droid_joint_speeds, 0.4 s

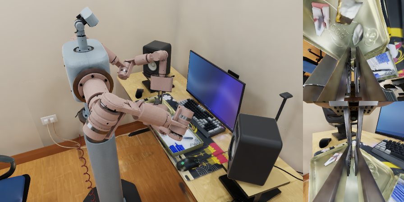R joints -35 92 -16 -84 -29 39 96, 438 119 103, 56 79 -26, 82 -58 -1, 6. L joints -134 -97 135 -77 -43 108 -110, 455 140 93, -15 -22 -96, 81 -58 1, 9. Camera -72 -994 953, 31 76 -56, 93 -38 0

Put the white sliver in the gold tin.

[0.00, 0.00, 0.00, 0.00, 0.00, 0.00, 0.00, 0.63, 0.00, 0.00, 0.00, 0.00, 0.00, 0.00, 0.00, 0.96]
